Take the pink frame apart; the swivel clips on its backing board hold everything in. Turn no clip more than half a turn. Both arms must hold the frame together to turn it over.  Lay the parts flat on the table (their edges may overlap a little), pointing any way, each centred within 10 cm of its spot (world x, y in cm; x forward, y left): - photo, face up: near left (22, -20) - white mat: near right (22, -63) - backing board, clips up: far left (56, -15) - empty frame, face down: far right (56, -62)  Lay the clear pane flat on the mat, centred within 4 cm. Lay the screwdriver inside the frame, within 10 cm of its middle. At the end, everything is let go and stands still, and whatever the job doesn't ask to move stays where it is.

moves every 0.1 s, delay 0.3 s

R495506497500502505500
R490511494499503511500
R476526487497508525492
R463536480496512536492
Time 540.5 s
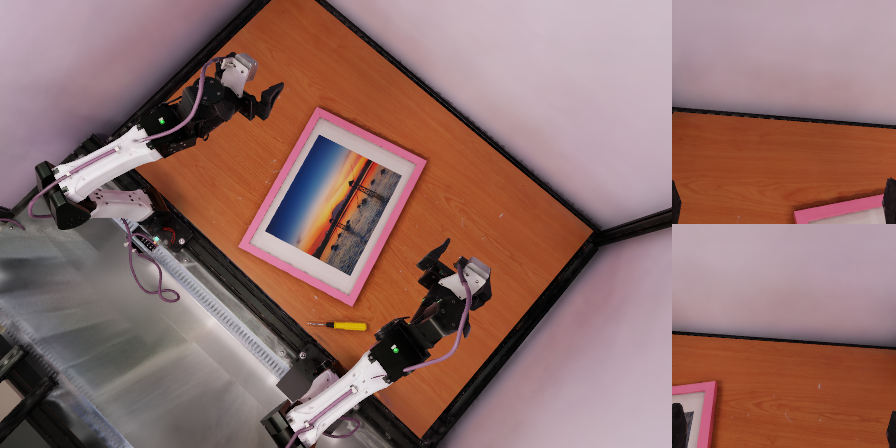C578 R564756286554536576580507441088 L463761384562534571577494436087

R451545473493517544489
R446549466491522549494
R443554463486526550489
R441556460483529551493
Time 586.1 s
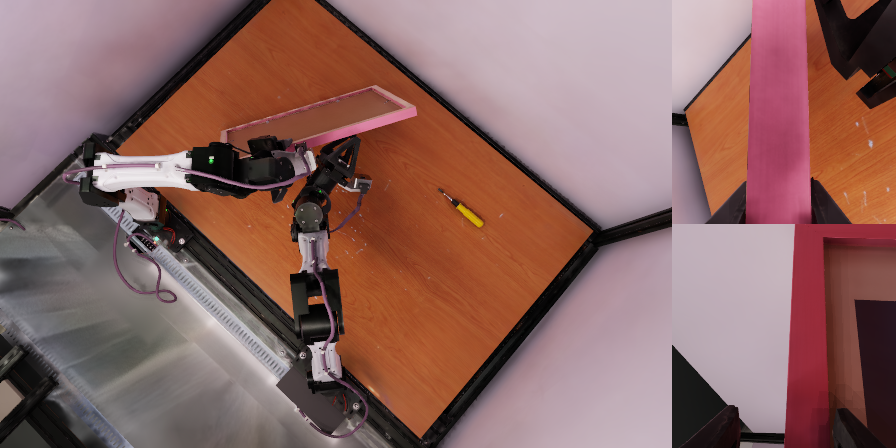C578 R511768352558462573483581556040 L476772348543566561524557421020

R545505458483514493500 L499497498
R538507455473513489500 L496496505501497498490
R536509453465513485500 L493495512502494499490
R537513451459513483500 L491495516503493499490
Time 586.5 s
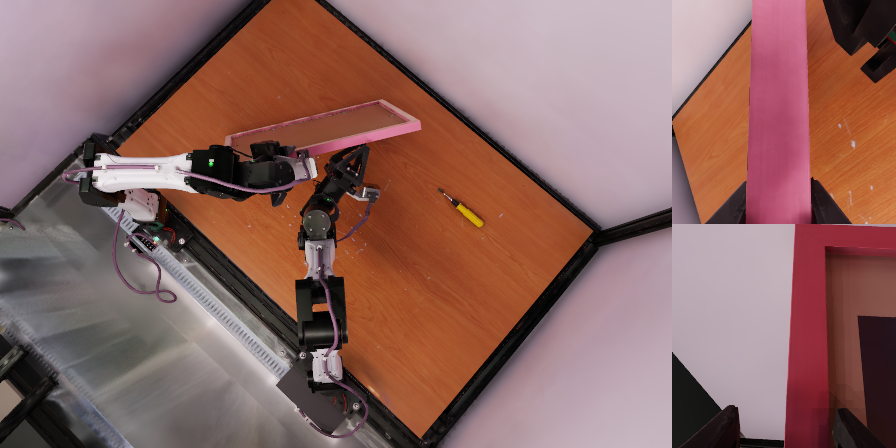C578 R516770346558464573487585552040 L478773343547569555518554418020

R538517450456513481500 L491496519504491499490
R533532456450511482495 L494497510505494498490
R530547462445510483495 L498496498506498497490
R529557464443509484495 L501503482508505496490
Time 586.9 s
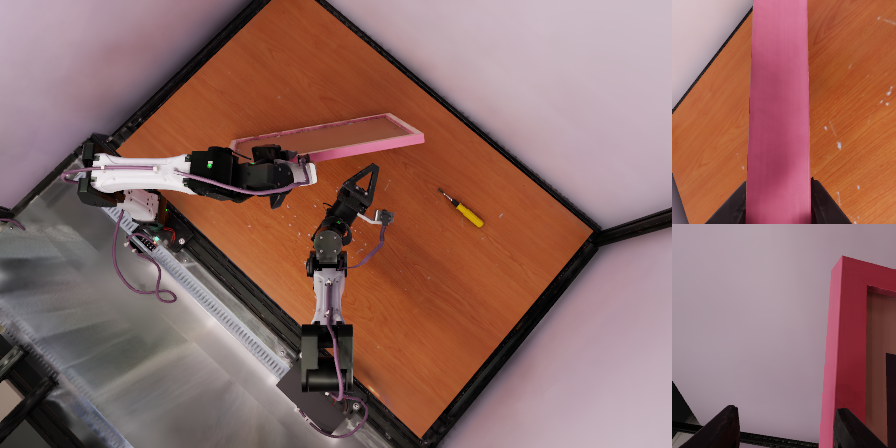C578 R522764332555473579503595531040 L478774342548570553516552416020

R529560463443508485500 L504510469511511496490
R530560459442507486500 L506517457513516495490
R530556455441506487500 L509520451515519495490
R530549451441505487500 L510523450516521496490
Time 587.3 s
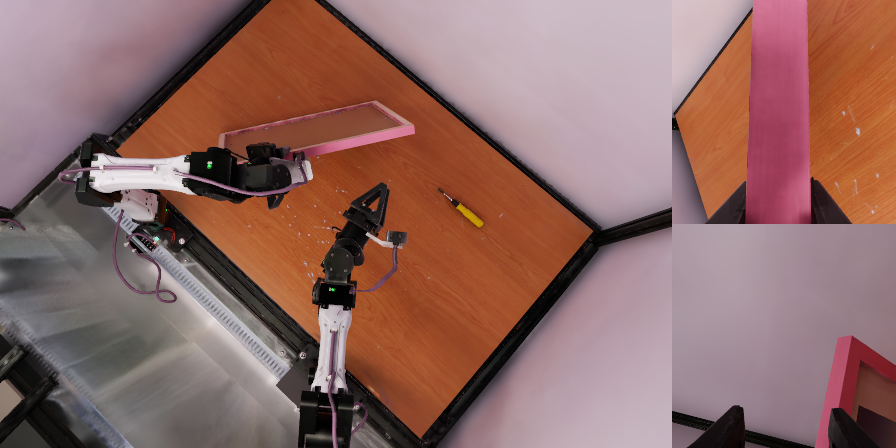C578 R526762320553491585522598497035 L474777343544568558516558420020

R530543446441503487500 L510525451517521496490
R529545440439500488500 L509527453517521496490
R529549435436498490500 L507528454517521496490
R526552430433494493500 L505530454517522495490
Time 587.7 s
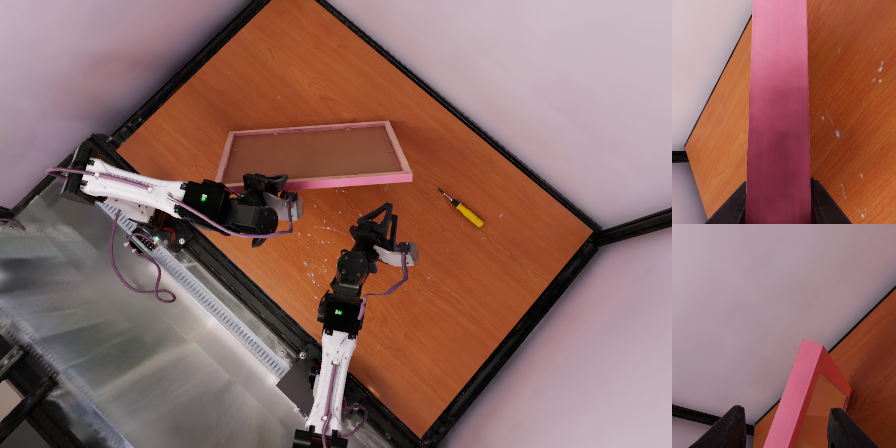C578 R530769310551522583535583457035 L472785330556559558503569427020

R523554427432490496500 L504531454517522495490
R520559424431485500495 L504533455517523494490
R517562421431481505495 L504533454516523494490
R513562418435477511500 L505533456515523493490
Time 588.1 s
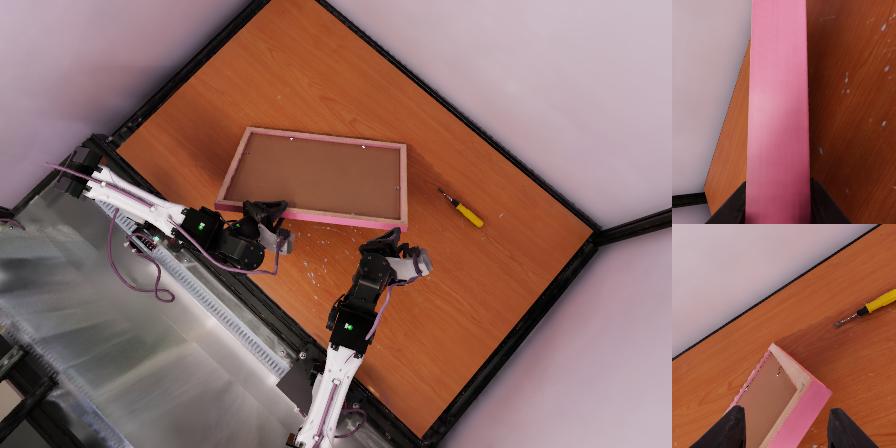C578 R535775296547554569547551428035 L471796318568548555491580441020

R510558417439473516500 L506533456514523493490
R506552420448473521500 L507531460513521493490
R503545425456474524500 L508528463511519494490
R500533439467480521500 L508518468508517495490
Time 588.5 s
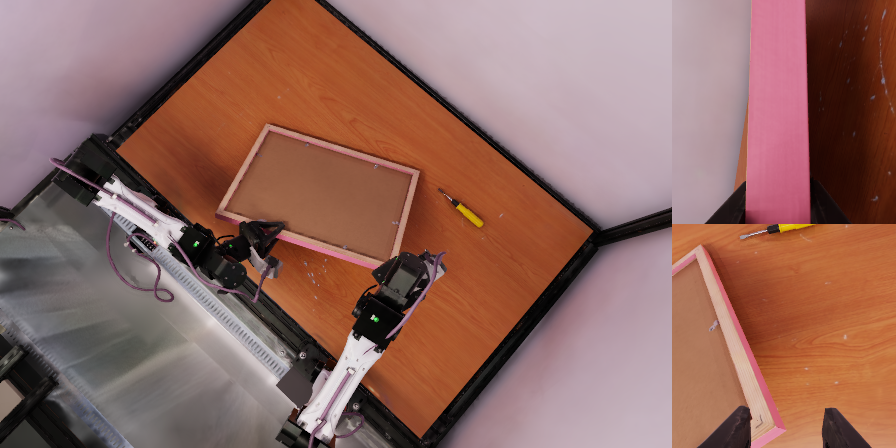C578 R540788280532587539560513421030 L469808308580536548485590458020

R499522451475485516500 L508512471505514497490
R498512464482490509500 L507505477503512498490
R500506472485495504500 L507503480501510499490
R502504475487498502500 L506503482500508499490
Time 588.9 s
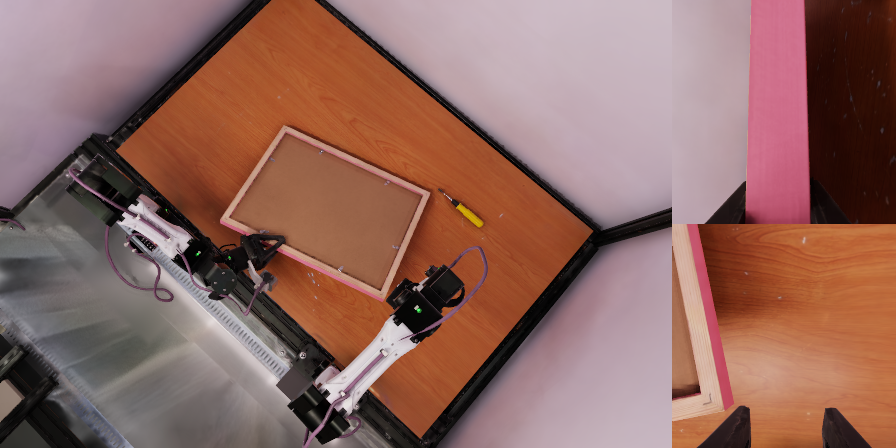C578 R542801265506599513575504434030 L469817303587527541484595471020

R504504477487501501500 L505503483499507499490
R505504477487502501500 L505504484499507500490
R506505477487502500500 L505504484499507500490
R506505479488502500500 L504503486498506500490
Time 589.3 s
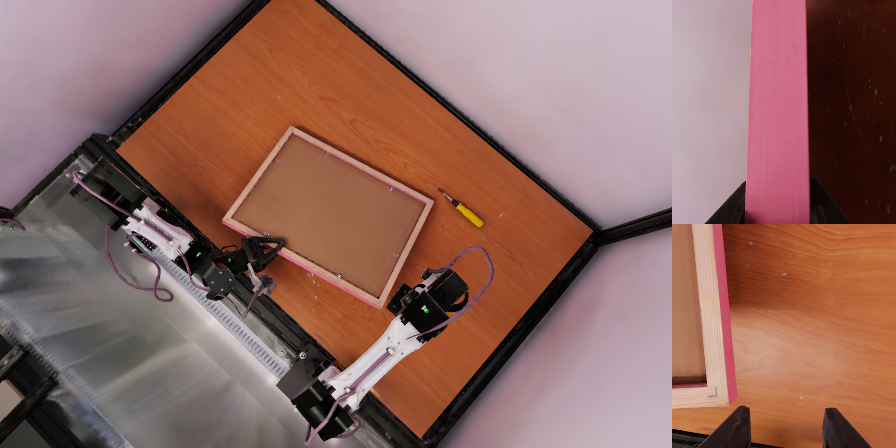C578 R540802263500599510580506441030 L469817301589525539484595475020

R505504482490501499500 L504501489498505499490
R505502487492501498500 L503501492498504500490
R504500491494501497500 L502501495
R504500495497500497500 L501500498
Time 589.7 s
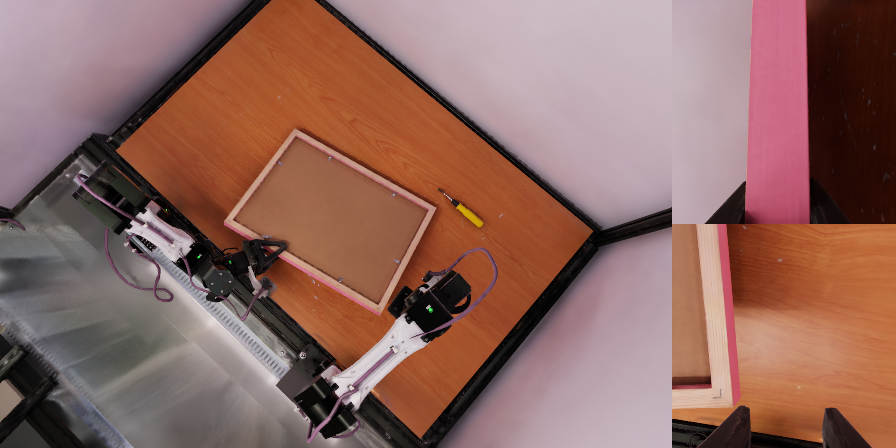C578 R540803260497600505580506440030 L470817299590525536484595475020

R503500498
hold
hold
hold
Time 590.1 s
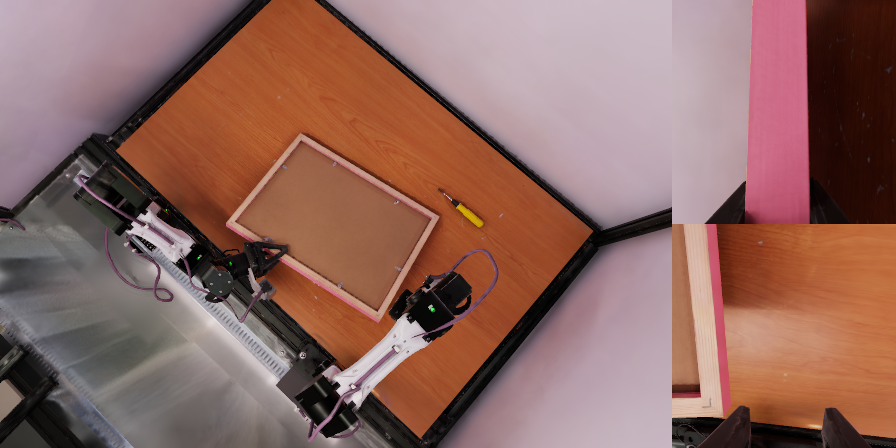C578 R541803257499600499580501439030 L470817297591525533484595474020

R500500502
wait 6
L500505500498500502506
L499510500495500503500
L498518499490501506514
L498527499486501509512
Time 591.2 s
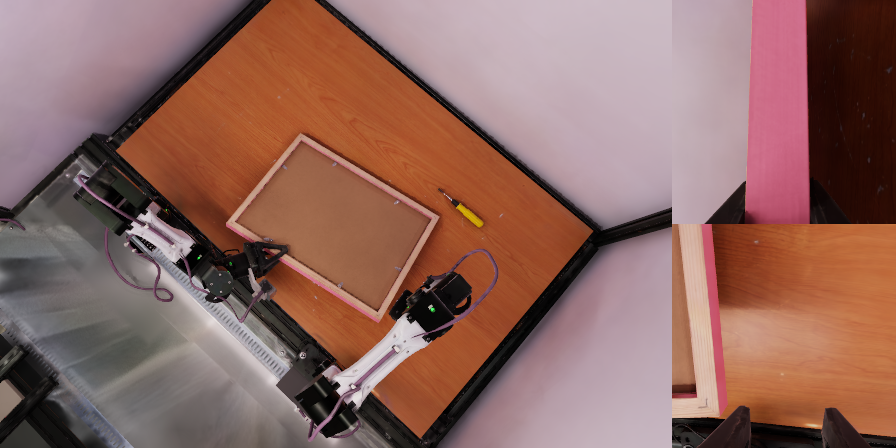C578 R542803257499600499580500440030 L470817297591525533484595474020

L497536498480502513516
L497540497476502514507
L496543498474500516509
L494545497472499517500
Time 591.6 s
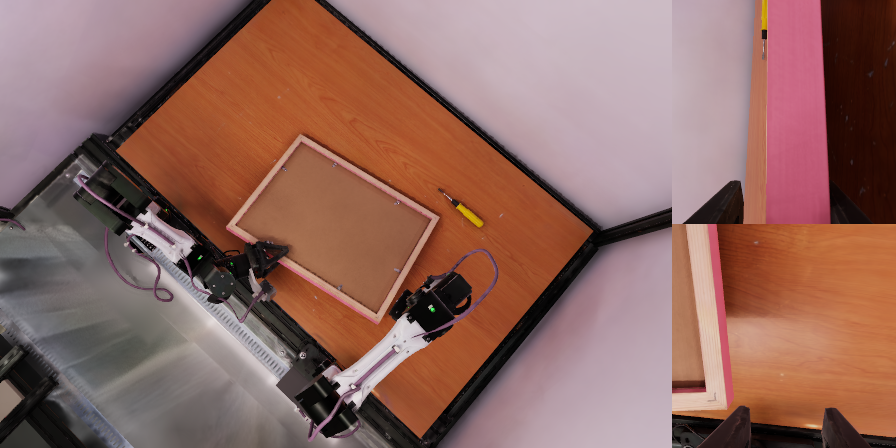C578 R542803257499600499580500440030 L470821296590531531479593469033

L494542497475498516500
L494540496477497515500
L494532497484498512500
L494523498489498508500
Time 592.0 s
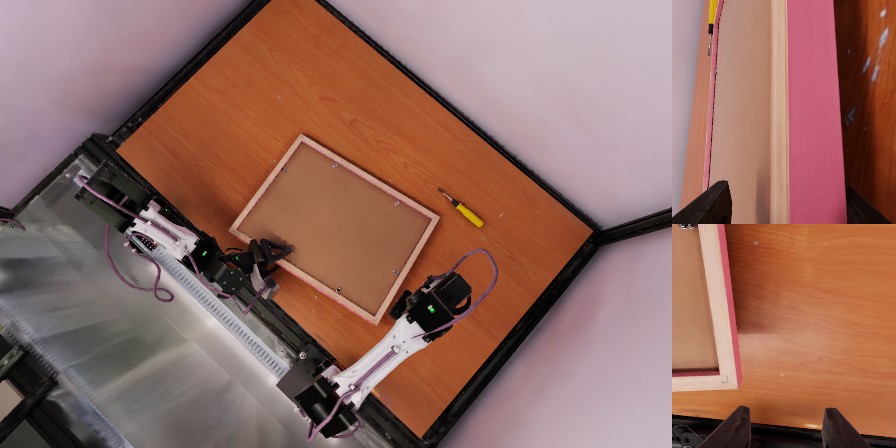C578 R542803257500600499580500440030 L470829296586547521468581451042

L495516500493498505500
L496512501495498504500
L494511497494498505500
L491510494493498506500
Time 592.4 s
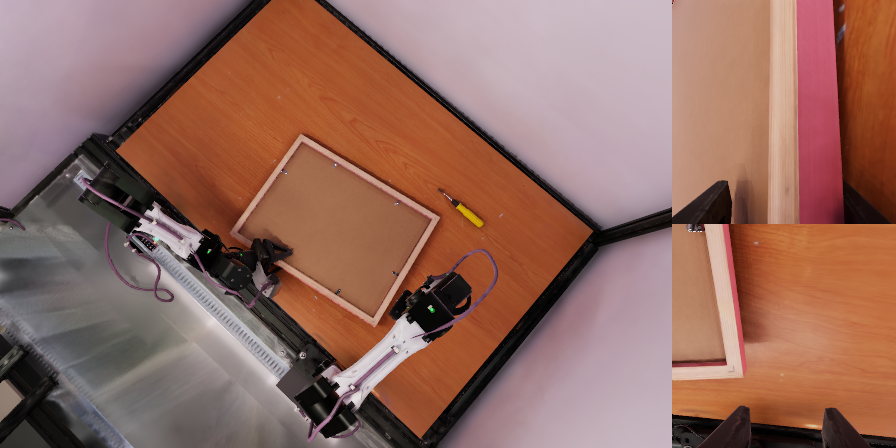C578 R542803257500600499580500440030 L470835294581556515462571440042

L488508488491499507500
L485506483490499508500
L483498483489499508500
L482489486488499508500
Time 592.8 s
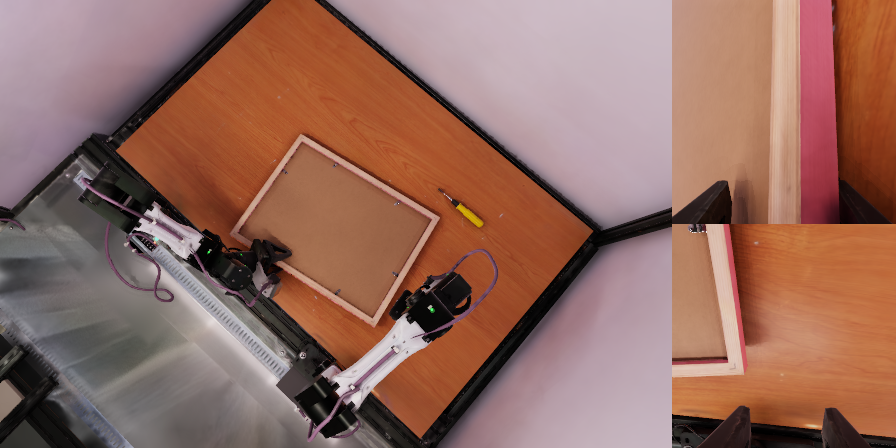C578 R542803257500600499580500440030 L469837294579559514461567437042

L480478497488499508500
L474479506491500512500
L469477513492501515493
L467474516492502518493
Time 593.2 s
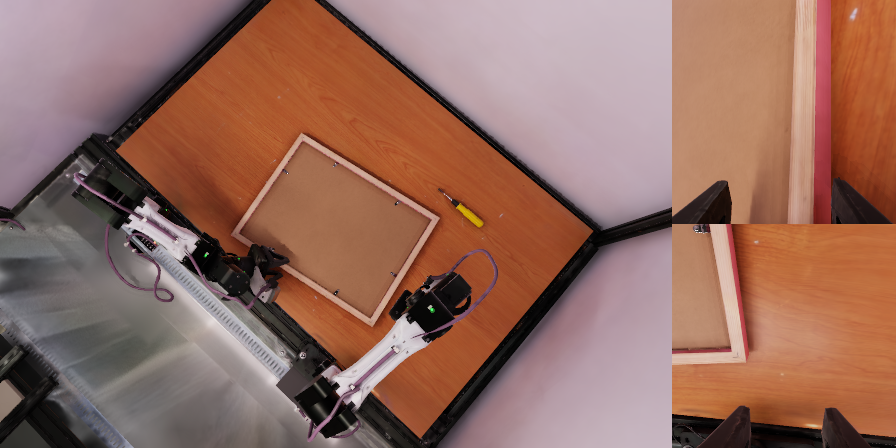C578 R541803257500600499580500440030 L468830288579561506461557428043

L466476519492501519491
L464480518493502520495
L465495513496502520500
L468506510498503519500
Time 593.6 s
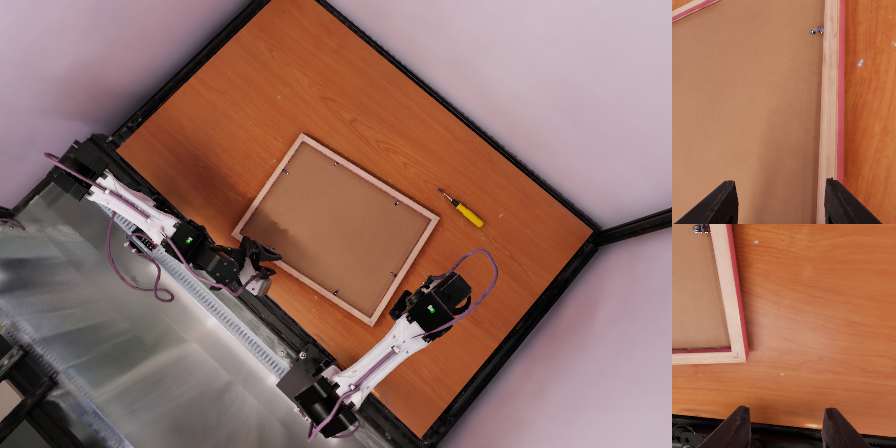C578 R541803257500600499580500440030 L465815289578562498460548422036

L474518507500502517500
L479522505501502515500
L483521504501501512500
L487518502501501509500
